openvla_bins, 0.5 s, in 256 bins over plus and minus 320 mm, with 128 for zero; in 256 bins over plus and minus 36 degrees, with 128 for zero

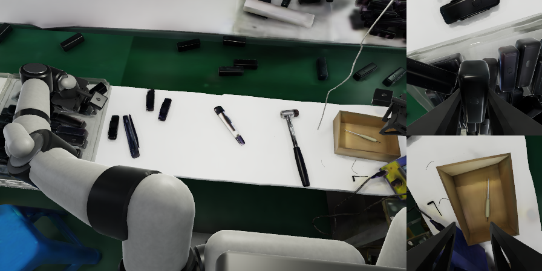R 534 -28 821, -18 35 92, 42 -82 39, 44. L -401 -95 899, -13 40 91, -31 85 -42, 31. Camera 878, 0 -45 -90

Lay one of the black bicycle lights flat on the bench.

128 128 128 128 128 128 128 141 126 126 128 140 148 50
